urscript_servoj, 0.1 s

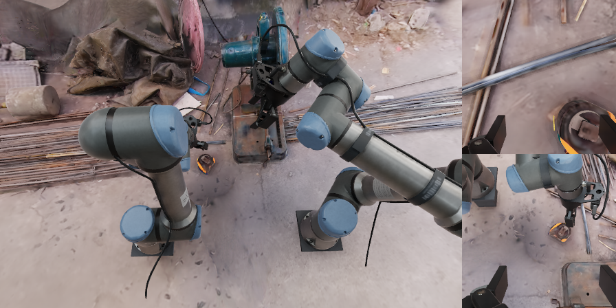R joints -37 -63 -110 -72 108 -34, 281 -47 530, 0 50 -87, 100 -1 0, 87. L joints -88 -105 -146 -3 85 15, 408 187 106, 27 -9 -96, -25 -97 2, 88. Camera -196 35 1200, 46 -2 -89, -3 -100 1
servoj([-0.6423, -1.1045, -1.9213, -1.2536, 1.8770, -0.5861]) # right
rq_move(2) # right
servoj([-1.5320, -1.8377, -2.5526, -0.0487, 1.4765, 0.2633]) # left
rq_move(0) # left

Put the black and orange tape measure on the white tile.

rq_move(0) # right
servoj([-1.6175, -1.9349, -2.6166, 0.1012, 1.5038, 0.2116]) # left
